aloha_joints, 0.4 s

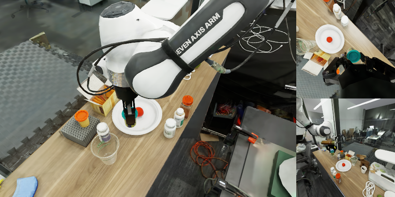R joints -3 17 17 -125 -8 140 -22, 543 134 204, -1 0 -100, -65 76 1, 51. Camera 295 430 723, 34 -56 -75, -86 -52 0
[-0.057, 0.294, 0.297, -2.175, -0.137, 2.445, -0.387, 0.61]

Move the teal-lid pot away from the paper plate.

[-0.015, 0.300, 0.293, -2.188, -0.153, 2.468, -0.270, 0.12]
